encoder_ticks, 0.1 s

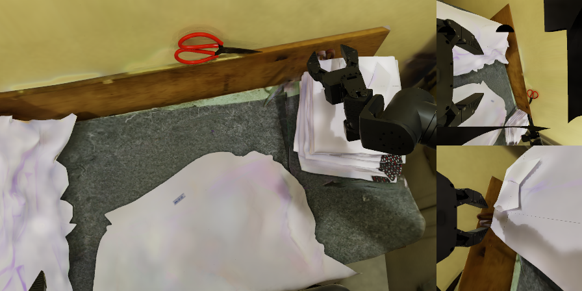R joints -92 -65 105 -107 79 -17 55, 632 -314 171, 85 -18 -49, 5 96 -26, 62. L joints 37 25 81 -147 27 64 -74, 268 436 251, 75 -34 -57, -42 -91 0, 108. Camera 173 67 1015, 31 -6 -95, -20 -98 0
1001,1311,3242,835,2952,1853,2675,62,2465,2334,2968,375,2355,2779,1204,108

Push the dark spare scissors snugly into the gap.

1002,1311,3243,833,2951,1853,2676,62,2465,2334,2968,375,2355,2779,1204,108
